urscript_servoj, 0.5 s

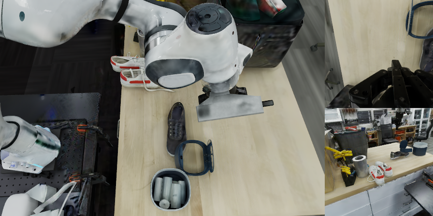R joints 20 11 -20 -111 4 140 -91, 677 8 291, 32 -2 -95, -95 4 -32, 0. Camera 481 -261 845, 2 46 -89, 100 -6 -1
servoj([0.3554, 0.1994, -0.3535, -1.9448, 0.0752, 2.4461, -1.5816])
rq_move(254)

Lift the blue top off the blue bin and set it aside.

servoj([0.3304, 0.2196, -0.3576, -1.9339, 0.1303, 2.4215, -1.6410])
rq_move(139)
